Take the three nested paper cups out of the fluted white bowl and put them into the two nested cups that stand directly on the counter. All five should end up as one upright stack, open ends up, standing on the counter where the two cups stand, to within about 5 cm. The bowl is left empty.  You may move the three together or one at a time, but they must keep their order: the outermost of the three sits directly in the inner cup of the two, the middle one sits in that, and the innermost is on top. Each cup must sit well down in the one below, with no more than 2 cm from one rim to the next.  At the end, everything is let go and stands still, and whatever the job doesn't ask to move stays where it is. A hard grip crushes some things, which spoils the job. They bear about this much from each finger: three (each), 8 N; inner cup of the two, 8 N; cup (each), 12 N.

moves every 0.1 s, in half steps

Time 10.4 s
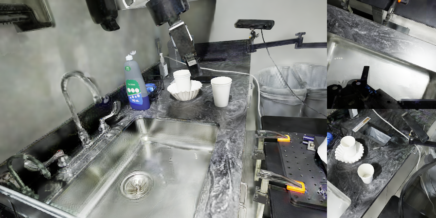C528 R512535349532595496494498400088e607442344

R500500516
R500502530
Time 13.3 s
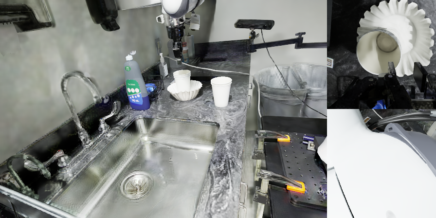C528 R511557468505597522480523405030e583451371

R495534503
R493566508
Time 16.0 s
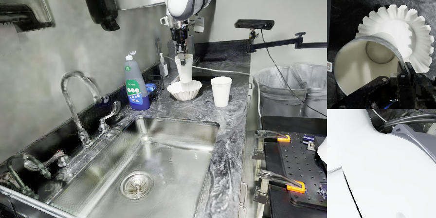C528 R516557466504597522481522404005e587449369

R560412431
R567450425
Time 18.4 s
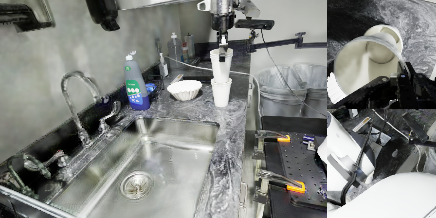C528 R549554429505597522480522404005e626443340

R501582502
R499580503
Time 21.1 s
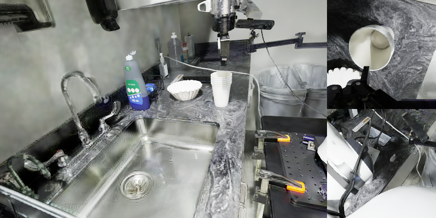C528 R548552425505597522480523405088e629444337

hold
hold
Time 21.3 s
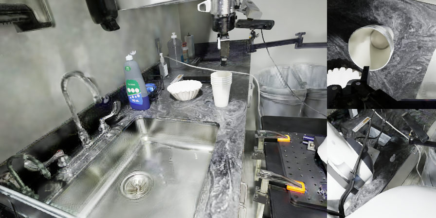C528 R548552424505597522480522405088e629444338

hold
hold
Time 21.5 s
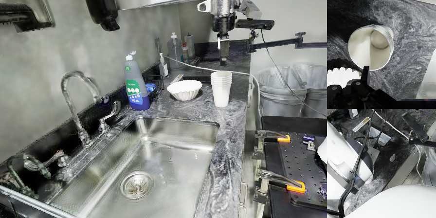C528 R548552424505597522480522405088e629444338

hold
hold
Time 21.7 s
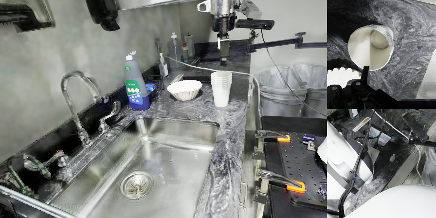C528 R548552424505598522480522405088e629444338

hold
hold
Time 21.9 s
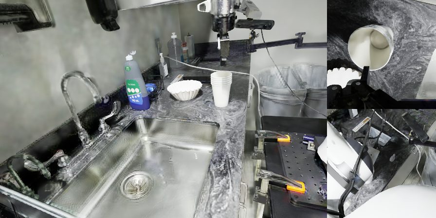C528 R548552424505598522480522405088e629444338

hold
hold
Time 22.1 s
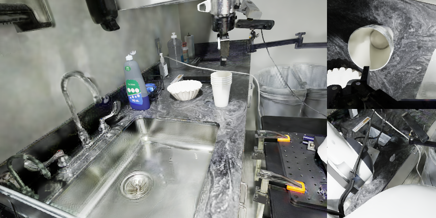C528 R548552424505598522480522405088e629444338

done
